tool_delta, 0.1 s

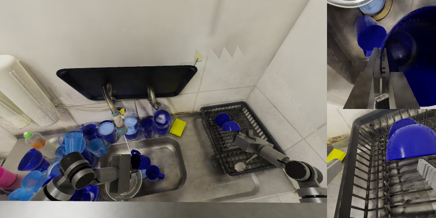R 384 650 401, -26 51 82, 94 32 10, 78. L -132 716 232, 39 85 36, -3 -38 92, 2. Base. Camera 923, 0 75 66, 100 0 0

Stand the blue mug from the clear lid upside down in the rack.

R501500500500500500500 L486506498498495498498 B500500500
